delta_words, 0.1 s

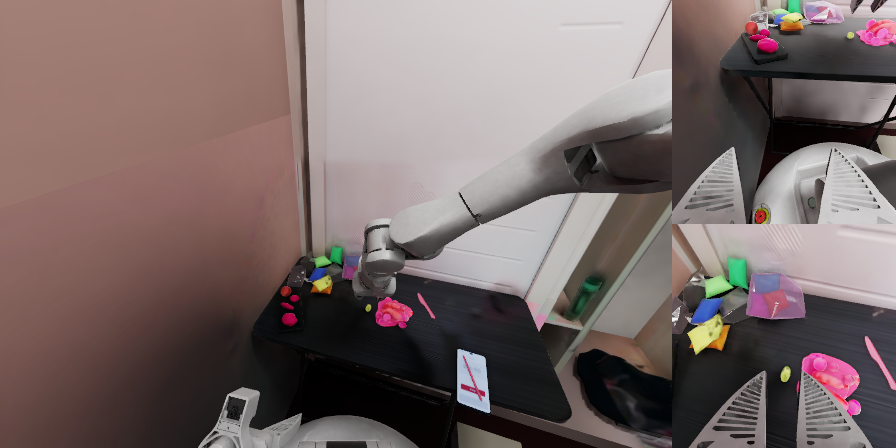R 94 568 565, 3 87 49, 100 0 -5, 41. L -145 667 309, 14 71 69, 98 0 -21, 119. Base. Camera 645, 0 50 86, 100 0 0

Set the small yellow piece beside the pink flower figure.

R left 1 up 25 near 17 tipaway 0 open 28 L right 0 tipaway 0 B500500500
